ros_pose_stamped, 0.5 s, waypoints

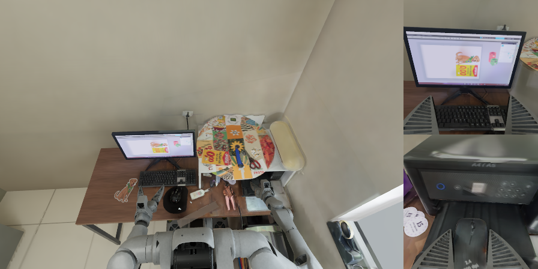R 470 -438 91, 76 4 -65, 5 -100 0, 58. L 364 247 328, 93 -3 -37, -2 -100 3, 119. Camera -126 -26 1398, 63 -3 -77, -5 -100 -1
right_pose: {position: {x: 0.4696, y: -0.4383, z: 0.0905}, orientation: {x: -0.908, y: -0.021, z: -0.418, w: 0.011}}
right_gripper: {position: 0.0582}
left_pose: {position: {x: 0.3642, y: 0.2466, z: 0.3284}, orientation: {x: 0.826, y: 0.001, z: 0.563, w: 0.018}}
left_gripper: {position: 0.1191}

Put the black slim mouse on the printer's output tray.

right_pose: {position: {x: 0.4803, y: -0.4429, z: 0.0739}, orientation: {x: -0.907, y: -0.004, z: -0.422, w: 0.003}}
right_gripper: {position: 0.0408}
